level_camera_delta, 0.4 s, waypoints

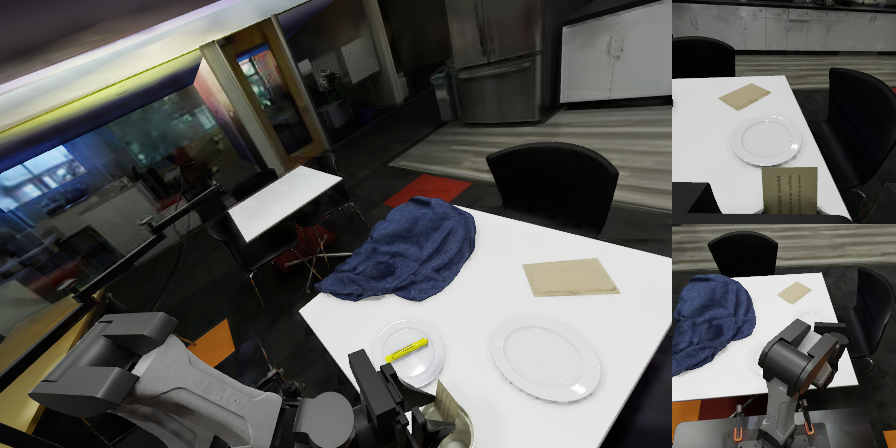R -40 510 191, 89 31 33, 37 -7 -93, 43. Camera 692, -21 50 84, 92 39 0

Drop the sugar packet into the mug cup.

R493504492500503500495
